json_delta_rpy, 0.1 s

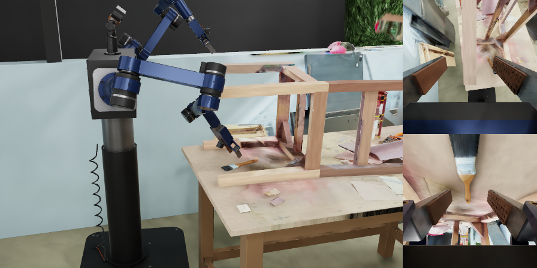R 492 -31 70, 51 24 -82, -42 91 0, 59. L 418 214 506, 57 0 -82, 0 -100 0, 74. Base. Camera 97 -1853 842, 12 93 -34, 99 -13 0

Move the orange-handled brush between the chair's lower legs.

{"right": {"position": {"x": -8.3, "y": -3.7, "z": 4.3}, "rotation": {"roll": 0.0, "pitch": -0.1, "yaw": 0.0}, "grip": 0.96}}
